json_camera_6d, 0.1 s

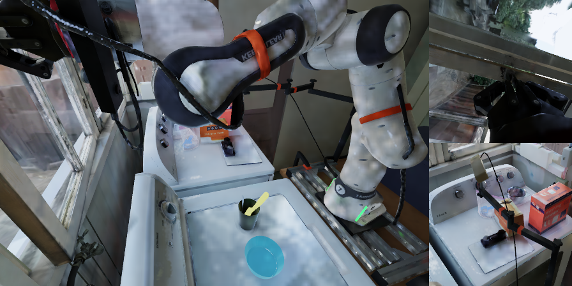R -316 -131 215, -93 20 -31, 11 -66 -74, 12. Camera 665, 0 -83 -55
{"arm": {"position": [-0.316, -0.131, 0.215], "rotation": [0.356, 0.722, -0.593, 0.106, -0.662, -0.742], "gripper": 0.012}}

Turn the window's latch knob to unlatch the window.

{"arm": {"position": [-0.281, -0.142, 0.230], "rotation": [0.395, 0.728, -0.561, 0.118, -0.645, -0.755], "gripper": 0.000}}
